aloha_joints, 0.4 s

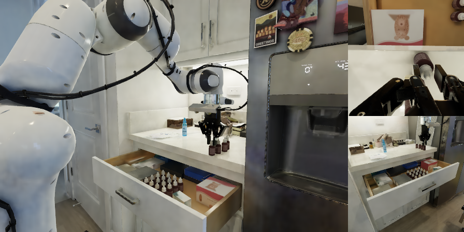R joints -7 28 -15 -92 7 119 -3, 639 -236 60, 0 0 -100, 39 92 0, 26. Camera -183 -369 278, 93 36 -12, 36 -93 0
[-0.128, 0.485, -0.269, -1.609, 0.130, 2.083, -0.056, 0.30]

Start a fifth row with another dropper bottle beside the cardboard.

[-0.133, 0.488, -0.267, -1.601, 0.135, 2.071, -0.061, 0.00]
